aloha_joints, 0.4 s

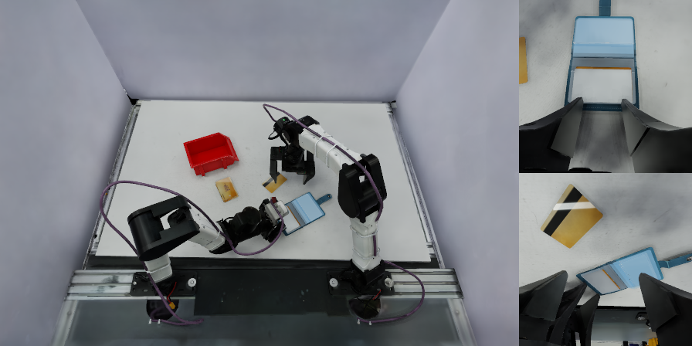R joints 29 120 102 -69 1 32, 331 -98 77, 7 1 -100, -4 -100 -2, 94. L joints -63 102 29 50 -3 -1, 196 -60 29, 46 -79 -40, -86 -50 0, 50. Camera -164 9 946, 51 0 -86, 0 -100 0
[-1.104, 1.772, 0.501, 0.866, -0.049, -0.020, 0.53, 0.515, 2.096, 1.784, -1.203, 0.025, 0.556, 0.99]

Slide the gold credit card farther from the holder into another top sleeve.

[-1.088, 1.766, 0.513, 0.879, -0.014, -0.009, 0.53, 0.606, 2.402, 2.232, -1.422, 0.004, -0.039, 1.00]
